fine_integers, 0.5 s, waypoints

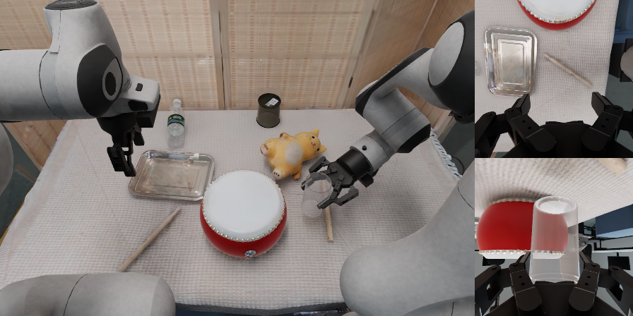R 325 -176 138, -43 81 -40, -89 -46 0, 60. L 327 252 306, -1 0 -100, -100 1 1, 85. Camera -113 24 804, 65 0 -76, -2 -100 -2
32516,-17624,13796,-19159,11615,12548,5993,32710,25212,30564,22086,-22280,-112,8495

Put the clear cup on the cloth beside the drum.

31671,-17479,9440,-18197,11689,12869,6023,32706,25211,30560,22085,-22280,-114,8500
